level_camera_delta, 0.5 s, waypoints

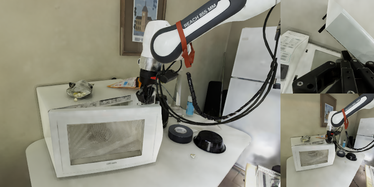R 27 245 606, -9 99 7, -51 1 -86, 0. Camera 534, 1 29 96, 100 -5 0

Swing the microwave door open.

R510500380503450514500
